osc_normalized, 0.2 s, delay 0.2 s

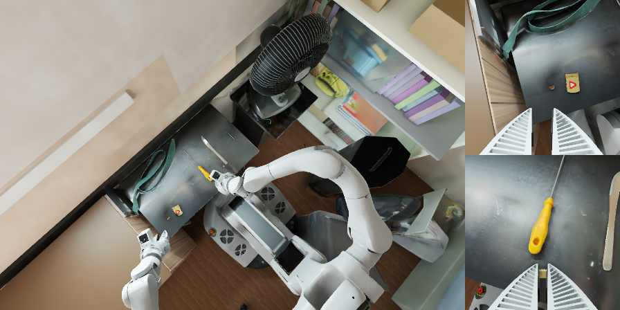R 572 -9 18, 37 10 -92, 28 -96 0, 11. L 557 349 146, 30 -9 -95, -30 -95 -1, 28. Camera 415 35 1300, 15 -15 -98, -70 -71 0

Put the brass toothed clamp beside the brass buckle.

[-0.003, 0.046, 0.000, -0.013, 0.001, 0.018, 0.82, 0.000, 0.000, 0.000, 0.000, 0.000, 0.000, 0.51]
